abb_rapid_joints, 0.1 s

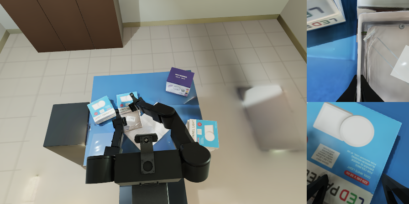R joints -58 -9 103 -28 -83 -9 21, 593 94 51, 52 32 -79, 56 -83 3, 79. L joints 10 -6 -11 81 7 21 -69, 438 213 30, 36 7 -93, 18 -98 0, 5. Camera -139 -20 1330, 50 -3 -87, -7 -100 -1
T_ROB_R: MoveAbsJ [-57.8,-9.2,103.0,-28.3,-83.1,-9.4,20.9], vmax, fine, tool0;
T_ROB_R: g_MoveTo 79.3;
T_ROB_L: MoveAbsJ [10.2,-5.6,-10.7,81.5,6.8,20.6,-69.2], vmax, fine, tool0;
T_ROB_L: g_MoveTo 4.8;

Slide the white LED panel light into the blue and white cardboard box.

T_ROB_R: g_MoveTo 80.1;
T_ROB_L: MoveAbsJ [10.1,-5.5,-10.8,81.6,6.6,20.8,-68.8], vmax, fine, tool0;
T_ROB_L: g_MoveTo 0.0;
